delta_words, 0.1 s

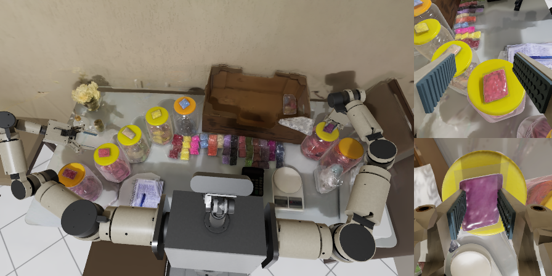R 638 1038 704, 12 97 19, 83 0 -56, 31. L -471 966 561, 78 61 10, -3 19 -98, 57. Camera 1280, 2 86 52, 100 -2 0

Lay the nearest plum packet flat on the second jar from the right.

R right 1 down 7 near 1 tipnear 1 close 31 L right 0 tipaway 0 open 1
